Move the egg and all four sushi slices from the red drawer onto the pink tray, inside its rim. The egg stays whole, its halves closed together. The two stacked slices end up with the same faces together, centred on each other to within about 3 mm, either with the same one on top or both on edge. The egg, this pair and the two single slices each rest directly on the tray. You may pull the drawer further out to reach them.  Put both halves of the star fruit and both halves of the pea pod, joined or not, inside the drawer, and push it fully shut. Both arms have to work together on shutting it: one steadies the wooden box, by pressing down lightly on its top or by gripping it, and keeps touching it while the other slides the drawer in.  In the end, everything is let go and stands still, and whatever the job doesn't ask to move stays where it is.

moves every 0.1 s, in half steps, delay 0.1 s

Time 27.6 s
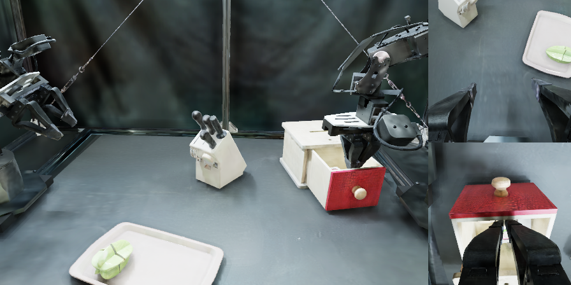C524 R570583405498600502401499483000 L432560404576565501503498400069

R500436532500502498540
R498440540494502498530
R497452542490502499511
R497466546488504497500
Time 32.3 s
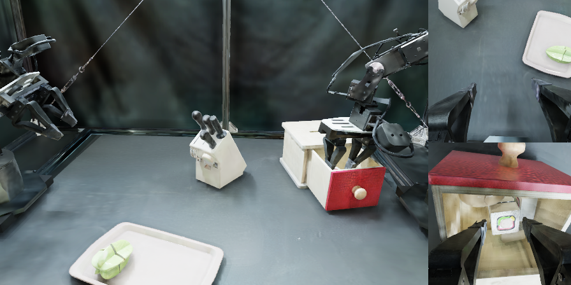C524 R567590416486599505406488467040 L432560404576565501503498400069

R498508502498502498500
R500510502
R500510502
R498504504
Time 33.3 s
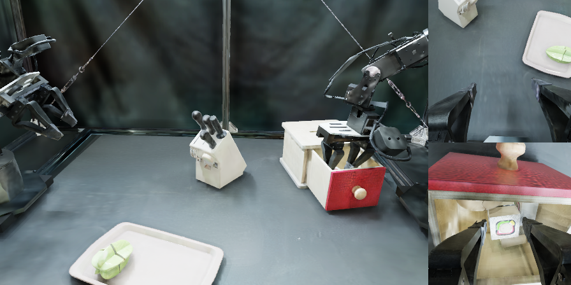C524 R567592415487599504406489468040 L432560404576565501503498400069

R500502502500500498484
R500500502500500498490
R500500502500502500492
R500498502500500500492
R498498502500500500492
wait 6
R500480500502500506490
R500460500507500510490
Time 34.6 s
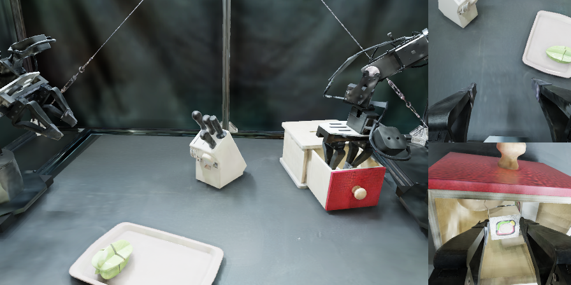C524 R567591416487599504406489468033 L432560404576565501503498400069

R500430494502500504490
R499408484498498496490
R487388483496498494490
R475378482
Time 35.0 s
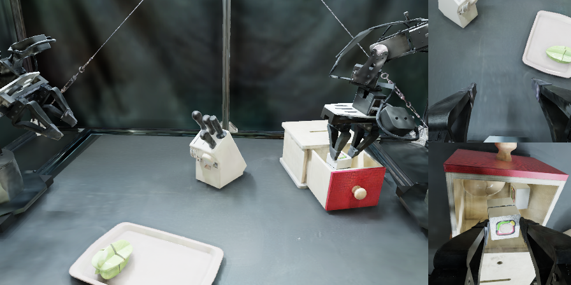C524 R568579415487599504406489469033 L432560404576565501503498400069

R451412485500506500490
R429446488500512502490
R417472491500514502490
R415486485500516502490
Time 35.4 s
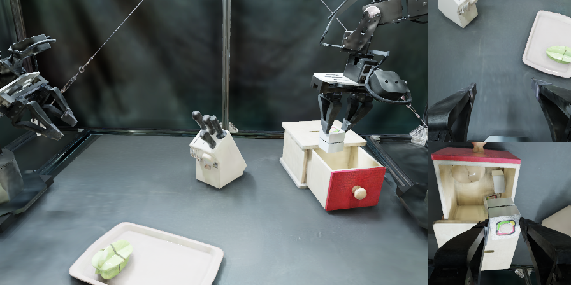C524 R560566413489599504404490474033 L432560404576565501503498400069

R414494475500516502490
R412498469500516504490
R440496476500508504490
R444498469500508504490
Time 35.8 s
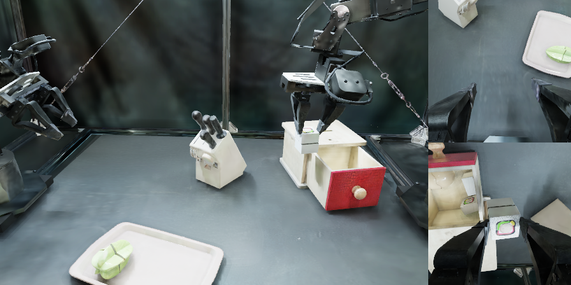C524 R547566410490599504401491486033 L432560404576565501503498400069

R437500460500512504490
R427502446500512504490
R447498459500506504490
R447498459500508504490
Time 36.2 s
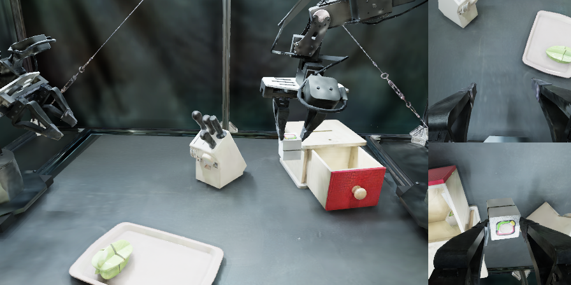C524 R537567405491599505401491494033 L432560404576565501503498400069

R439498456500512504490
R428500444500514504490
R449496457500506504490
R449494459500508504490
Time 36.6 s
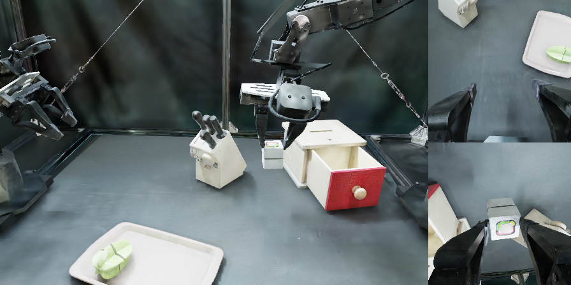C524 R527569399491599506400491502033 L432560404576565501503498400069

R439494456498512506490
R428498442498514506490
R449494455500508504490
R451492457500508504490
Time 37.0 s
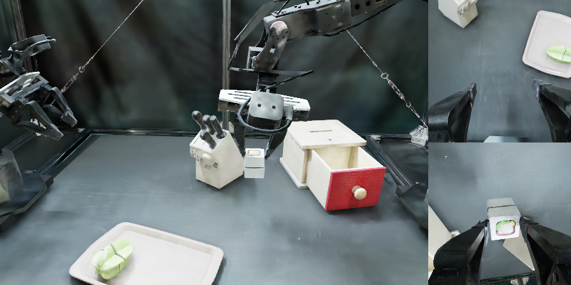C524 R518571393492599507401491511033 L432560404576565501503498400069

R441492454498512504490
R430494444498514506490
R449490455498508506490
R451490453498508506490
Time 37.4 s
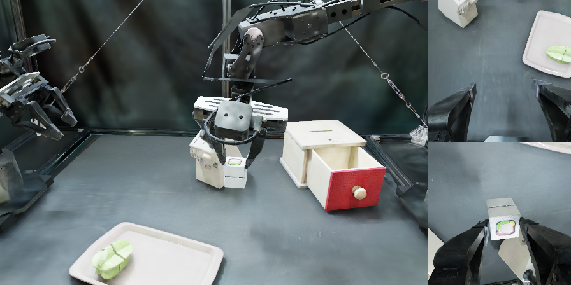C524 R509572386493600507402492519033 L432560404576565501503498400069

R441490452500512506490
R430490440500514506490
R451486453498506506490
R449484453498506506490
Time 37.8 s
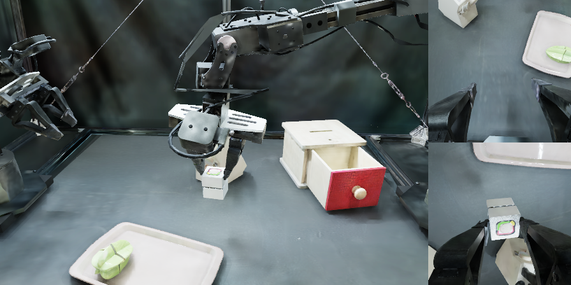C524 R500574380494599508404492527033 L432560404576565501503498400069

R441486450498512506490
R432488440498514506490
R453482451498508508490
R455496457498506508490
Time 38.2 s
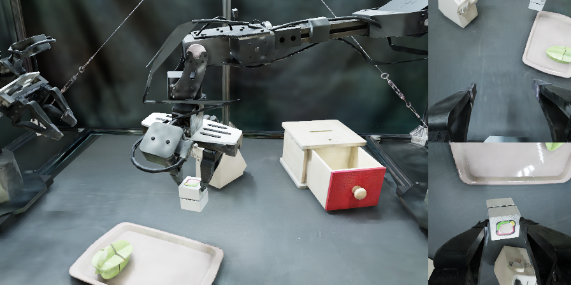C524 R490576374495600509406493535033 L432560404576565501503498400069

R451508461498506508490
R452514463498506506490
R468498468496502506490
R478496475497500508490
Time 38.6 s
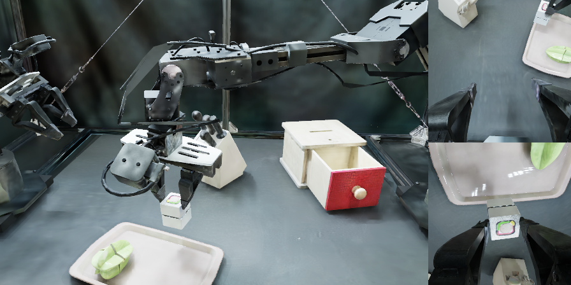C524 R483582370496599509408493539033 L432560404576565501503498400069

R483496479497498508490
R485502481498498508490
R487496481498498508490
R487490481498498508490
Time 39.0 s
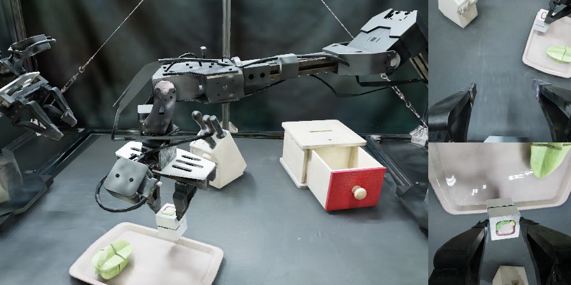C524 R481587370496600509408493539033 L432560404576565501503498400069

R489490481498498508490
R489488481497498508490
R489488481497498508490
R489488481498498508490
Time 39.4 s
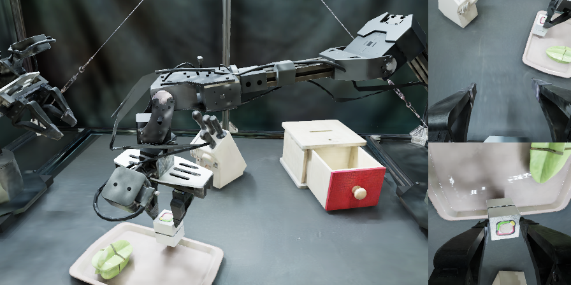C524 R480590369496600509408492539033 L432560404576565501503498400069

R491484483498498508490
R493478482498498506490
R495474480498498506490
R495474482498498506490
